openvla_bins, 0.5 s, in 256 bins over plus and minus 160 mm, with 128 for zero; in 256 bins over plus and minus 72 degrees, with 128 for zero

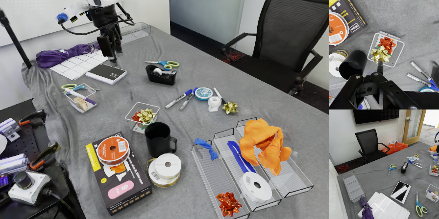R -153 -164 682, 14 77 63, 7 -64 77, 70. Camera 609, -5 -74 -67

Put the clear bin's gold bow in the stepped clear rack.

167 206 147 133 141 147 201
